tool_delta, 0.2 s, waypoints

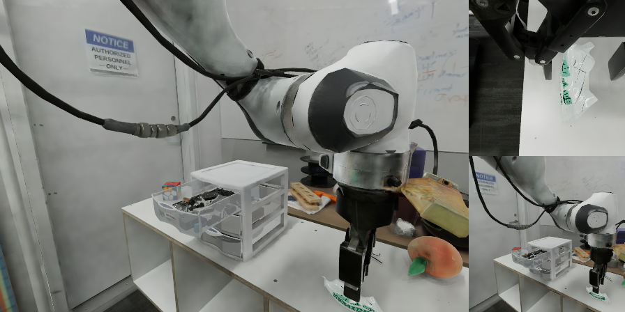R 188 270 295, 0 100 1, 65 -1 76, 62. Camera 318, -1 19 98, 100 4 0

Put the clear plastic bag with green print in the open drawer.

R499499520500500500499
